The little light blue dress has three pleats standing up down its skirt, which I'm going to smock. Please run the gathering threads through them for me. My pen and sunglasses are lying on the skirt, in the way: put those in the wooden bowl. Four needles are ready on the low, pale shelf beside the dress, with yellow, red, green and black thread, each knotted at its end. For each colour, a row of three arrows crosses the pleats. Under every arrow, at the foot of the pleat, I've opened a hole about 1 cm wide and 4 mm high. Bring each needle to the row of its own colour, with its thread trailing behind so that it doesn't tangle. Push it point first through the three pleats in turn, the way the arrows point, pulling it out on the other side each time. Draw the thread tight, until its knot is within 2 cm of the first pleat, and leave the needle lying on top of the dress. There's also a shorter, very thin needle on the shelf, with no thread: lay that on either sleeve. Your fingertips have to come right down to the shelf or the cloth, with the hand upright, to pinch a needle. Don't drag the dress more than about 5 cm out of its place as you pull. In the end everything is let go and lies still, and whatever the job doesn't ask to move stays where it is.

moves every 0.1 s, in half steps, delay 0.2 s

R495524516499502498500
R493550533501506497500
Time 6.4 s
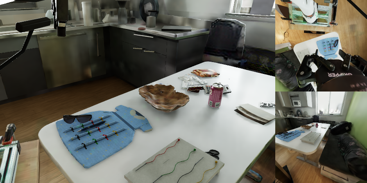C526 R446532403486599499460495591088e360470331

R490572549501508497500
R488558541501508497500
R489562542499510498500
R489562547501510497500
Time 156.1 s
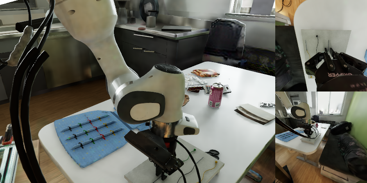C526 R520632368500600499433501574020e445482348

hold
hold
R500500500500500500493
R500500500500500500493
R500500500500500500495
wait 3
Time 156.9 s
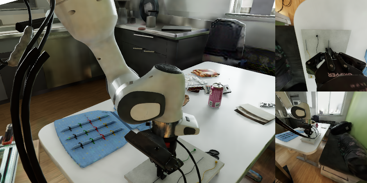C526 R520632368500600499433501574013e445482348

hold
hold
hold
hold
R500500500500500500494
R500500500500500500494
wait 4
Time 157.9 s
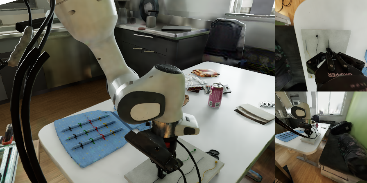C526 R520632368500600499433501574007e445482348

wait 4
R500500500500500500493
R500500500500500500493
R500500500500500500495
hold
hold
hold
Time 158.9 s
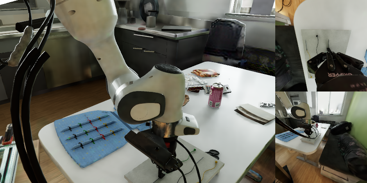C526 R520632368500600499433501574001e445482348

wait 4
R500470500
R500440500
R503390505501518502499
R501346511501534502499
R500310516502554504499
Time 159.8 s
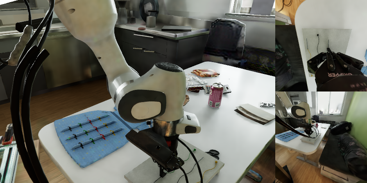C526 R522630368501600499433502574001e443480348

R497294520504564503499
R472298529504572503499
R450308534505578504499
R394370544505592504499
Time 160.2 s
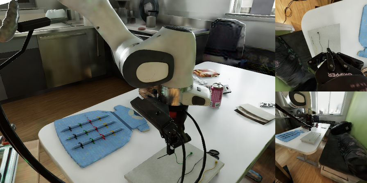C526 R526606369502600498455503589001e431472349

R349424548505606504499
R312478548505614504499
R290510541505618504499
R295536541504616503499
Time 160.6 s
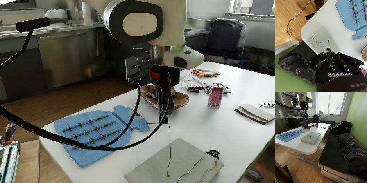C526 R517586375502600498501502600001e413466351

R307552543502614499499
R339584551501586497499
R366610559501562497499
R394634565502544499499
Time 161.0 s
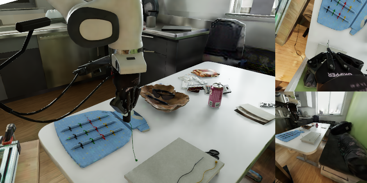C526 R491592384499600499556502583001e397463353

R412648568503536501499
R425660575504532503499
R433668578503530505499
R438658575504526507499
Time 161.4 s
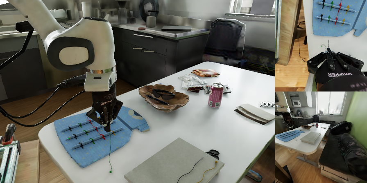C526 R476610394502600498574499568001e400464356

R443648572505524509499
R456618561505518509499
R469592548502512508499
R488554529500506504499
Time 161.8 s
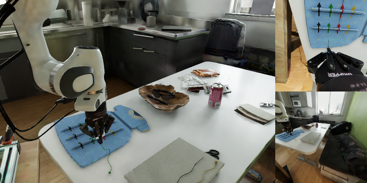C526 R467631405502600499581499559001e423470360

R500526516
R505508504
R506500499
R503498496
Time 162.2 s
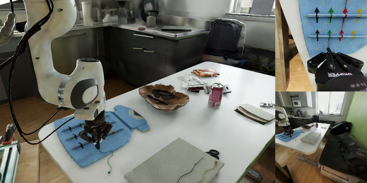C526 R463640410499600500583501556001e433477366

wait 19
R498502501
R497506504500498500499
R497510504
R497512504
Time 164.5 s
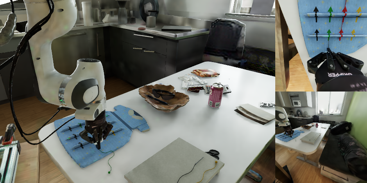C526 R464640410499600500583501556001e433477366

R497512504
R498510505
R498510505
R498510505
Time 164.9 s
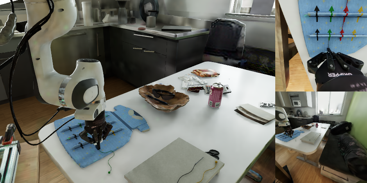C526 R464640409500600499582501557001e433477367

R498510505
R499510507
R499510507
R500508504
R502506504
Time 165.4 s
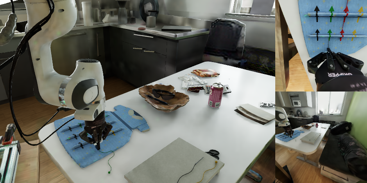C526 R463641410500600499582501557001e433477367

R505504504
R505502504
R505500504
hold
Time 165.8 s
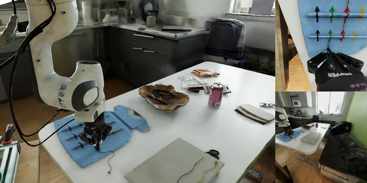C526 R463642410499600500583501556001e434478368

hold
hold
hold
R498498501
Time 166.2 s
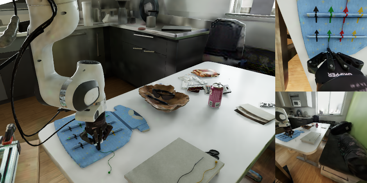C526 R464642411499600500583500557001e434478368

R496496505
R491498512
R485498519
R481498524
R480498527
R481498524
R485498522
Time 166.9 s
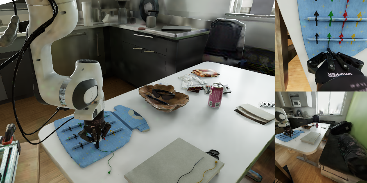C526 R462642413500600500582500557001e433478369

R487498518
R488500516
R487500514
R487500514
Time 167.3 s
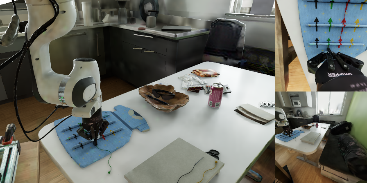C526 R459641417500600501582500557001e432478371

R490500510
R494500506
R496500502
hold
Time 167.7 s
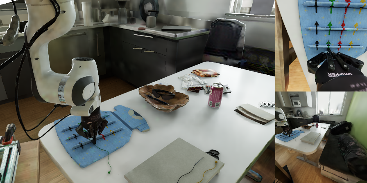C526 R458641419500600501582499557001e432478372

hold
hold
hold
R496498502
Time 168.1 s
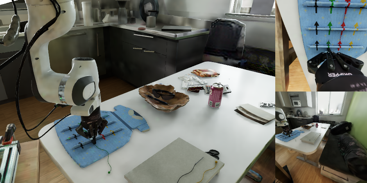C526 R458642419500600500582500557001e432479372

hold
hold
hold
R502498499500498500514
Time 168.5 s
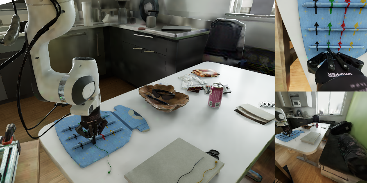C526 R457642419499600500583501556001e432478372

R502496499
R503490496500498500506
R504486495
R505472493500498500505
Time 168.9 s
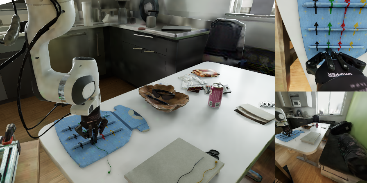C526 R457642419499600500583501556014e432478372

R507456492499498498511
R504450495501498497509
R500450496
R482464510
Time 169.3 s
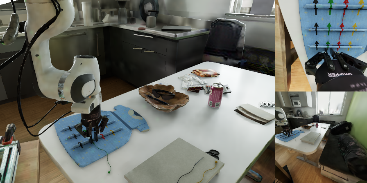C526 R458639420498600500583502556020e431477371

R472478520
R467488527
R474492519
R481498515
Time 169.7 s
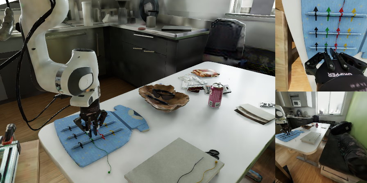C526 R456635424499600500582501558020e427475369

R489502513
R498508505
R506514499
R511514494
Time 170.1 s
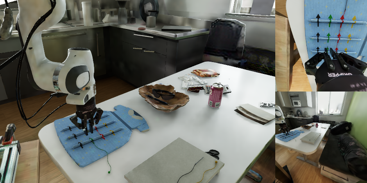C526 R451635427498600500581501558020e426475371

R511518494
R511522494
R510522497
R509524500
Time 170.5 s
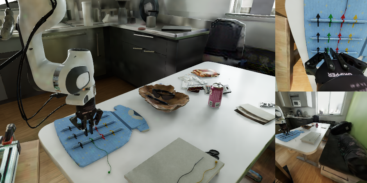C526 R452636426498600499582502557020e426476372

R508526502
R507520505
R507516505
R507512505
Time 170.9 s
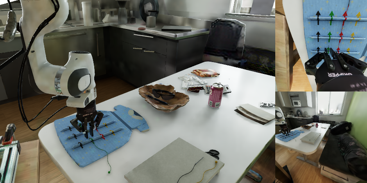C526 R452639425498600498582502557020e428477373

R507508505
R506506503
R506506503
R505506502
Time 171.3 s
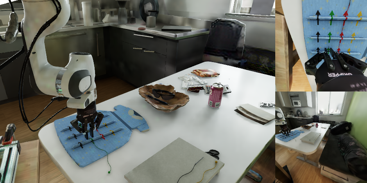C526 R452640426498600498582502557020e428478374

R503506501
hold
hold
hold
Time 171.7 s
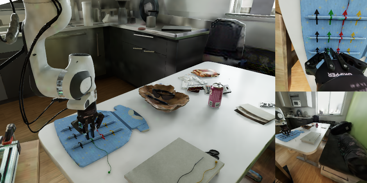C526 R453640426499600500582501557020e429478375

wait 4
R498504501
R497508504
R497508504
R497508504
R499506503
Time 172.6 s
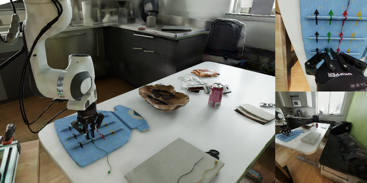C526 R453641426500600500582500557020e429479375

R501504502
hold
hold
R498504501
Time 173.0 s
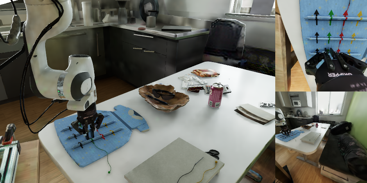C526 R452642427500600500582501557020e430479376

R498504501
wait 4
R500500500
R500498500
R500498500500500500493
R500498500500500500493
R500498500498500501495
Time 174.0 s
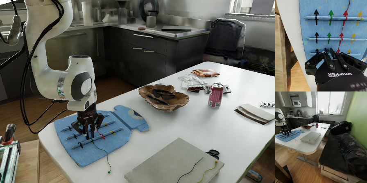C526 R452642427500600500582500557019e430479376

hold
hold
hold
hold
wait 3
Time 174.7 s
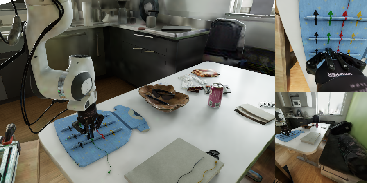C526 R453642427500600500582500557013e430479376

R499500498500502500494
R501500497500502500494
R499500498500502500495
hold
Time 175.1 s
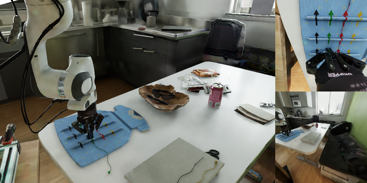C526 R452642427499600499582501557010e430479376

hold
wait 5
R499500498500500500493
R499500498500500500493
R499500498500500500495
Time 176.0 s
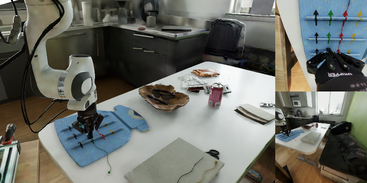C526 R452642427499600499583501556006e430479376

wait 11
R498498501
R496498502
R492498511
R487498518
R482498526
R481498528
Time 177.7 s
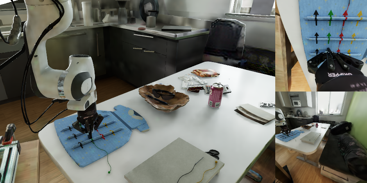C526 R452642427499600499583501556001e430479376

R485498526
R488498527
R492498527
R492498527
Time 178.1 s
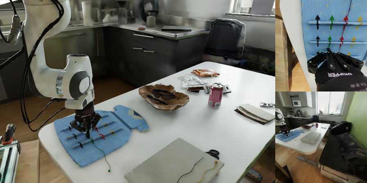C526 R449642429499600499582501557001e428479378

R496500525
R500500521
R504500516
R508500514
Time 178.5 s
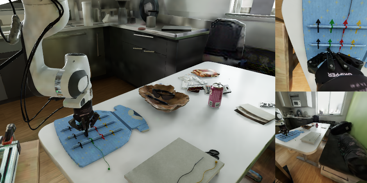C526 R447642431499600500582501557001e428479378

R507500512
R507500512
R504502511
R500502509
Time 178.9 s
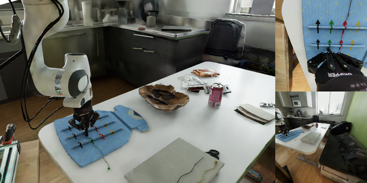C526 R448641432499600500582501557001e427479379

R498504508
R497504504
hold
hold
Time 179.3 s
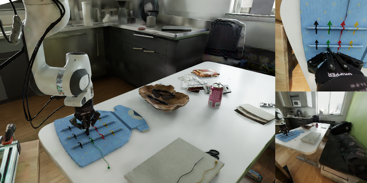C526 R448641433500600499583501556001e428480379

hold
hold
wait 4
R500498500500500500514
R500496500
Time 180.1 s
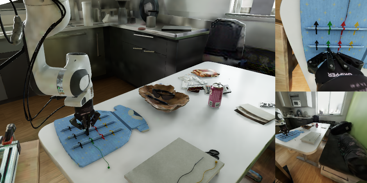C526 R448642433499600499583501556001e428480379

R503492496500500500507
R505488493
R508480486500500500505
R511472483500500500511
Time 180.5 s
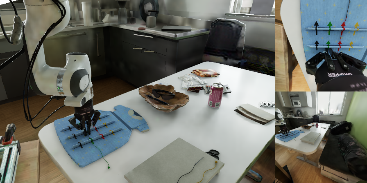C526 R448642433499600499583501556012e428480379

R515470474500500500508
R518472465
R516476462
R511482462
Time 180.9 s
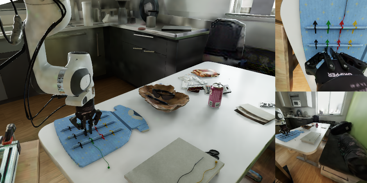C526 R449640432498600499584502555020e429479377

R508488468
R505490472
R504496477
R504502482
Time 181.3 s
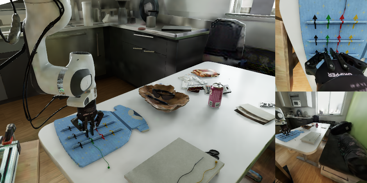C526 R451640429498600499584502555020e429478375

R504502486
R503500489503494496500
R501500493503494496500
R500500496503494496500
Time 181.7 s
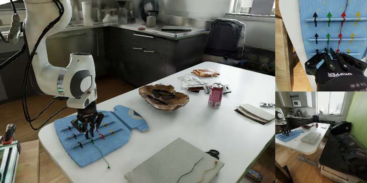C526 R452640427498600498584503554020e429478375

R500498496504494498500
R501498497504494498500
R502498495504496498500
R502498495
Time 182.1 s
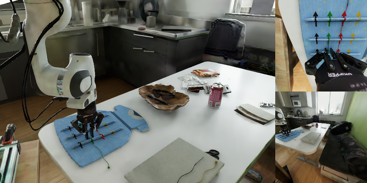C526 R452641427498600498584502555020e429479376

R501496497
R500496500
R500494500
R502494499
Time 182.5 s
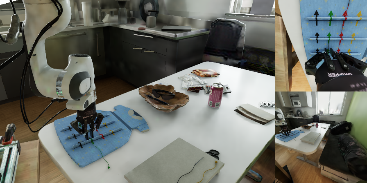C526 R452641426499600500583501556020e429479376

R502496499
R502496499
hold
hold
hold
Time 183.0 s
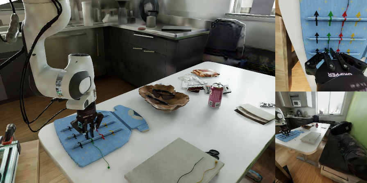C526 R452641427499600500583501556020e429478375

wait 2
R502506499
R502512499
R502512499
R498512501
R497510504
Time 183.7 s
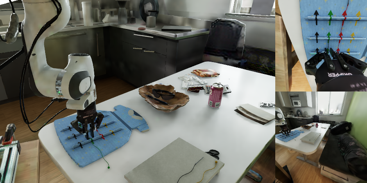C526 R452640426500600500583501556020e428478375

R497510504
R497510504
R497510504
R498510505
R498508505
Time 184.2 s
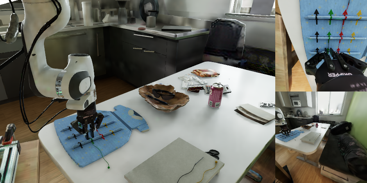C526 R452641426500600499583501556020e428478376

R498508505
R501506506
R503504505
R505502504
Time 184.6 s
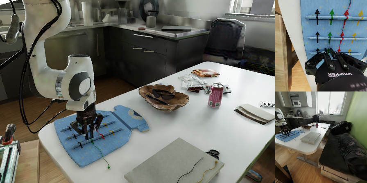C526 R452641426499600499583501556020e429479376

R505500504
hold
hold
hold
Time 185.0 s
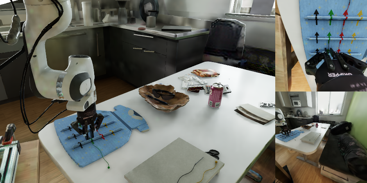C526 R452642426499600500583501556020e429479376

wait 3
R499500498500500500493
R499498498500500500493
R499500498500500500495
hold
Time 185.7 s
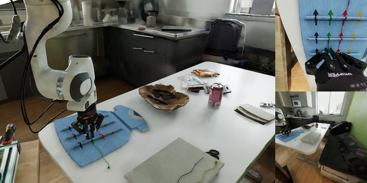C526 R452642427499600500583501556016e429479376

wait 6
R499500498500500500494
R499500498500500500494
R499500498500500500495
hold
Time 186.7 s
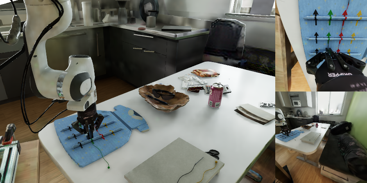C526 R452642427499600500583501556010e429479376

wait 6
R497498499500500500493
R497498499500500500493
R497498499500500500495
hold
